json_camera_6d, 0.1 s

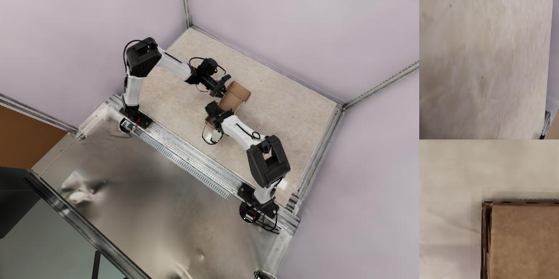R 88 -74 835, 23 -5 97, -80 -59 16, 8. L 99 -237 854, 80 53 28, 35 -3 -94, 0. Camera 819, 0 -30 -96
{"right": {"position": [0.088, -0.074, 0.835], "rotation": [-0.562, 0.809, 0.171, -0.795, -0.585, 0.157], "gripper": 0.008}, "left": {"position": [0.099, -0.237, 0.854], "rotation": [0.486, -0.849, 0.209, 0.351, -0.030, -0.936], "gripper": 0.000}}

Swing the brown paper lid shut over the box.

{"right": {"position": [0.086, -0.075, 0.835], "rotation": [-0.563, 0.809, 0.170, -0.798, -0.585, 0.144], "gripper": 0.003}, "left": {"position": [0.085, -0.232, 0.821], "rotation": [0.525, -0.818, 0.235, 0.334, -0.056, -0.941], "gripper": 0.000}}
